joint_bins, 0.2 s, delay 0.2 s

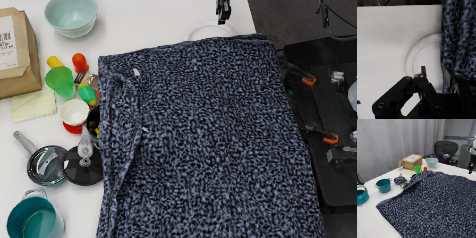R joints -15 9 -18 -137 3 146 -35, 416 -274 99, -2 -1 -100, -2 100 -1, 37. Camera 606 569 943, -3 -50 -86, -100 8 -1

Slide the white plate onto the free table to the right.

128 128 128 128 128 128 128 111
